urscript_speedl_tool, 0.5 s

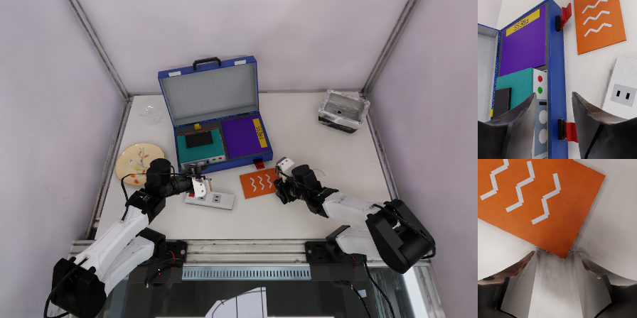R 140 941 409, -47 67 57, 78 1 63, 41. L -133 806 410, 82 35 45, 17 61 -77, 37. Camera 962, -2 86 50, 100 3 0

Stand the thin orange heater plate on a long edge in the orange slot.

speedl(in_tool([-0.013, 0.001, 0.014, 0.00, 0.00, 0.00]), a=5) # right
rq_move(129) # right
speedl(in_tool([0.000, 0.000, 0.000, 0.00, 0.00, 0.00]), a=5) # left
rq_move(145) # left
